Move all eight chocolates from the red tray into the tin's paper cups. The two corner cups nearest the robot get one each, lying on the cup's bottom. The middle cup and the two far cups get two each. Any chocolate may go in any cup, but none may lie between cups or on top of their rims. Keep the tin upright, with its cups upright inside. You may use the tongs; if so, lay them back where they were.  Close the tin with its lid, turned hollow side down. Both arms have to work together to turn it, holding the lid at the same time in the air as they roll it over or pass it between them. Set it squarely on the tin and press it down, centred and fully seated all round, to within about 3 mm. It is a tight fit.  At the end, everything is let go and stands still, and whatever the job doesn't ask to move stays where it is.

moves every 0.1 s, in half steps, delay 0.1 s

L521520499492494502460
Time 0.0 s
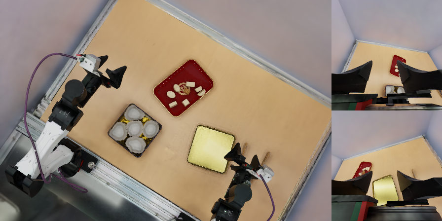C582 R578812261546520587580534450081 L460786335555513582582474449081

L541540498484490505460
L560560498476486507465
L561568500473480510493
L553558505475474509500
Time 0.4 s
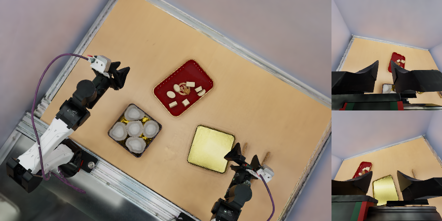C582 R578812261546520587580534450081 L468794334554522581583474451039

L552542508478470506500
L553530510480470503500
L553532510480470503500
L552538508479470504500
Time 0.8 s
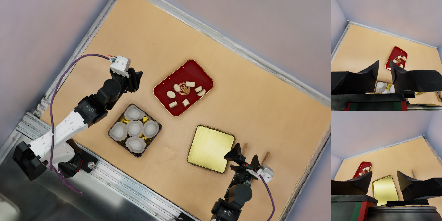C582 R578812261546520587580534450081 L479807333544539581590474464037

L553542505477470505500
L554542504477470505500
L556544503477472505500
L557546500476472507500
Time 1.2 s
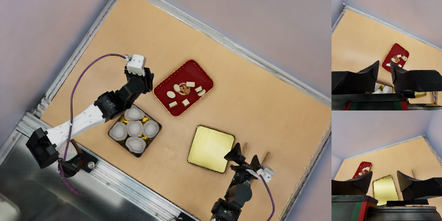C582 R578812261546520587580534450081 L488815333535550579594475475037

L556548499476472507500
L556550499476472507500
L553552495476472510500
L552554496476472510500
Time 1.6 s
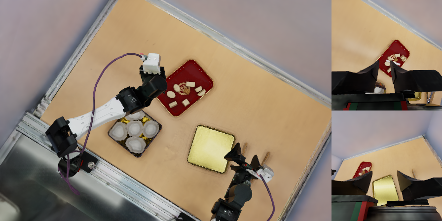C582 R578812261546520587580534450081 L499825333525562575596477487037

L550556493474474511500
L546560491475474513500
L539558490475476513500
L523540491481480512500
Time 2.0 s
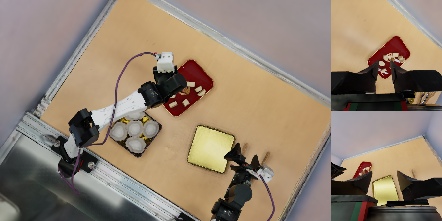C582 R578812261546520587580534450081 L509835333514572568598480500037

L512536488483482511500
L503530486485486509500
L509526488488488507500
L509528488488490507500
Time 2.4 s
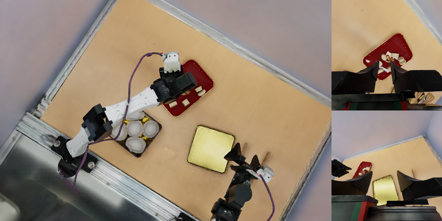C582 R578812261546520587580534450081 L513841333506577563598485509037

L508526486488492507500
L507518489489494505500
L506514487490494504500
L504512488490496504500
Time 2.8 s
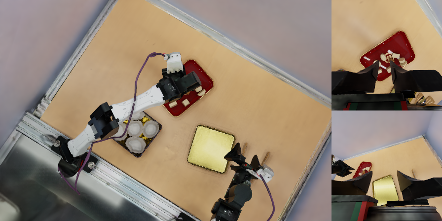C582 R578812261546520587580534450081 L515846332502580560598488514037

L505512490491496505500
L505512490491496505500
L504508491493496504500
L498504489495498503500
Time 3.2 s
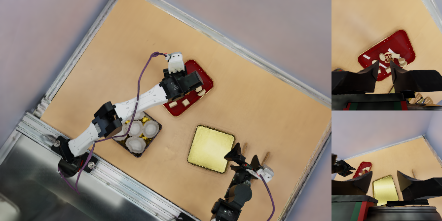C582 R578812261546520587580534450081 L516848332500582557598489516037

L496498490
L498496492
L498494492
L498494492
L498494492
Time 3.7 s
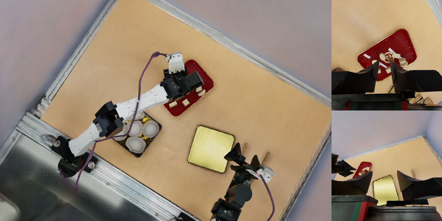C582 R578812261546520587580534450081 L516849332499583556598490517037

L501494494
L502494496
L502496499
hold
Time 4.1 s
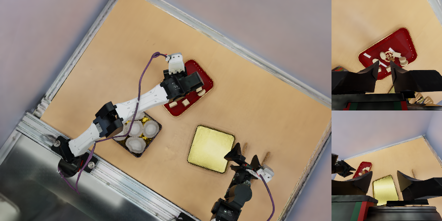C582 R578812261546520587580534450081 L516848331499583556598490517037

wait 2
L498526501498494504500
L494548501497490507500
L494550501497490507500
L491560501496492509500
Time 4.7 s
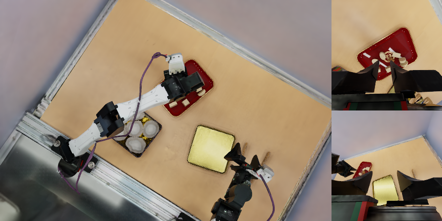C582 R578812261546520586580534450081 L516851331497584555598491519037

L491554501496492509500
L489552502496492509500
L490546504498492508500
L490538504498494508500
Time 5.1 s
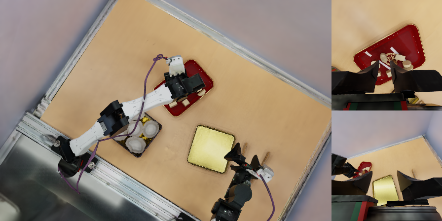C582 R578812261546520586580534450081 L515859330492585552597495522037

L494526506501496506500
L494522506
L494522506501498506500
L494524506501498506500
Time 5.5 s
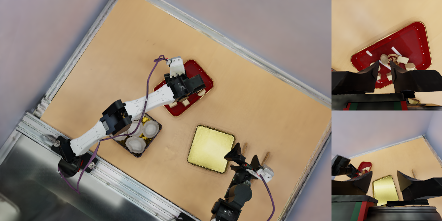C582 R578812261546520586580534450081 L515862330490585551597497524037

L494528506500500507500
L493524504500500507500
L494514506
L495506508
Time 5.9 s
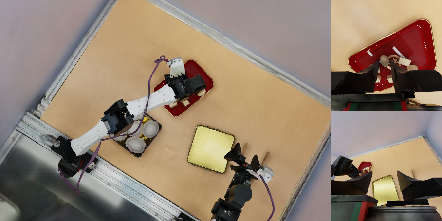C582 R578812261546520586580534450081 L515865330489586550597499524037

L494504506
L494506506
L494506506
L494506506
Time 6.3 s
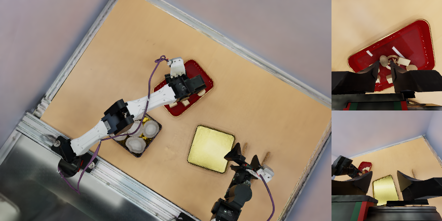C582 R578812261546520586580534450081 L516865330489586551597499524037

L494504506
L494500506
L493500504
L495498503
L495500503
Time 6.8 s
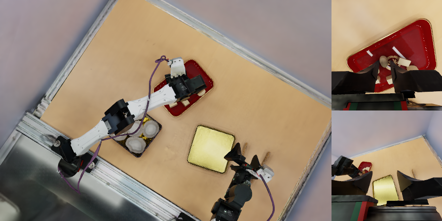C582 R578812261546520586580534450081 L516866330488585551597499524037

L497500502
hold
hold
hold
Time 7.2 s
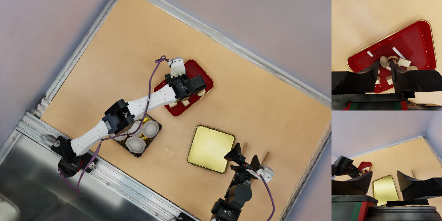C582 R578812261546520586580534450081 L515866331488585551597499524037

L497500499500500500476
L497500499500500500476
L497500499500500500483
L497500499500500500489
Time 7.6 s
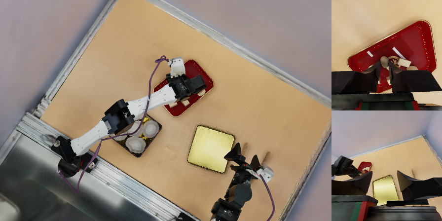C582 R578812261546520586580534450081 L515866331488585551597500524025

L499500498500500500489
L496500498500500500489
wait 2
L500480500501500497490
L500458500503500493490
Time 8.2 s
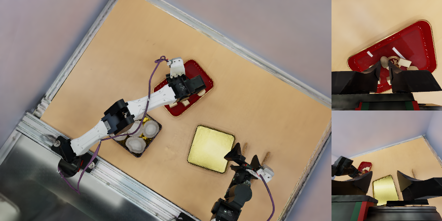C582 R578812261546520586580534450081 L515866331488585552597499524025

L499428498505508492490
L498396497507514489490
L498372492509528485490
L496360486513540483490
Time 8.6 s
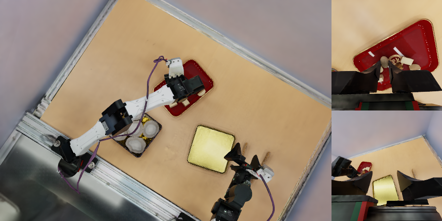C582 R578812261546520586580534450081 L512860329489585552598500520025

L484384467513548483490
L482414455513554480490
L497446462509542480490
L505462455508544479490
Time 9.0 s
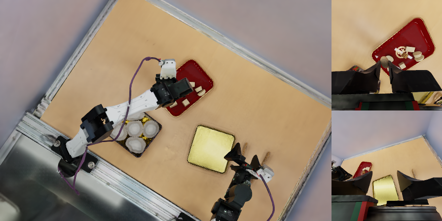C582 R578812261546520586580534450081 L502849324498583556600500503025

L512468455509544476490
L502476450506540480490
L500466443507542477490
L507456446508544471490
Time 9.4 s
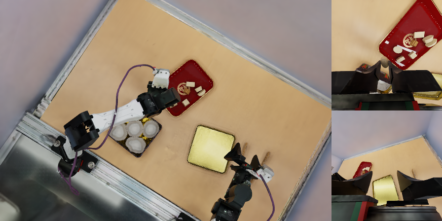C582 R578812261546520586580534450081 L495850316508582557599500485025

L503464449506542475490
L500466443507544477490
L502466442507546477490
L500474443505542478490
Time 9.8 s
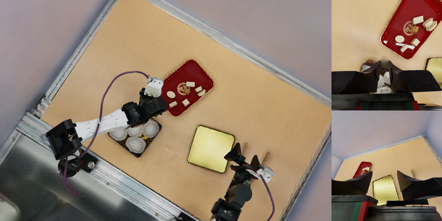C582 R578812261546520586580534450081 L488848308521580556595497469025

L497470441505544478490
L498468440504544476490
L499472442504542479490
L497476438505544481490
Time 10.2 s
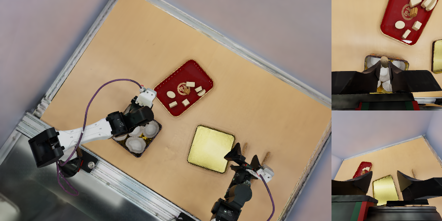C582 R578812261546520586580534450081 L480848299532578553588496453025

L500478443505542481490
L499484444503542482490
L510482459501534483490
L518484465501530483490
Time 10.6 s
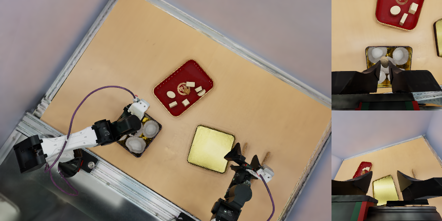C582 R578812261546520586579534450081 L473848292542577549579496439025

L523490469501528483490
L521496469501526483490
L523492472501524483490
L527486476500522481490
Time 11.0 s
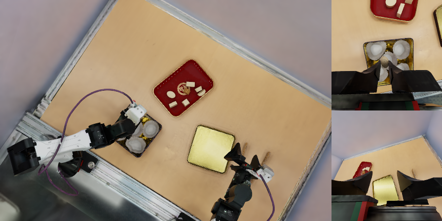C582 R578812261546520586579534450081 L470850288546576545573496432025

L530482477500520481490
L529484478498520482490
L527484476498520482490
L528484480498518482490
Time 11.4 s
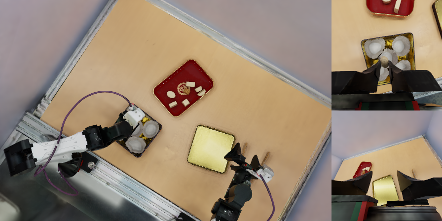C582 R578812261546520586579534450081 L468852286550575543569496428025

L532482483499516484490
L534478486498514485490
L538476489498512485490
L536478490497510483490
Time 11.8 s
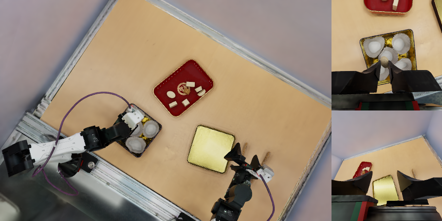C582 R578812261546520586579534450081 L468852285551575542567497426025

L536476490497508483490
L536476490497508483490
L532478492498508485490
L525482494498506489490
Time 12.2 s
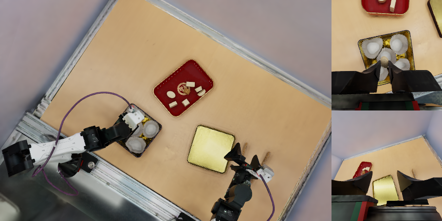C582 R578812261546520586579534450081 L469852285554574541565494424025

L518484498500504493490
L512488500
L508490502
L505490504
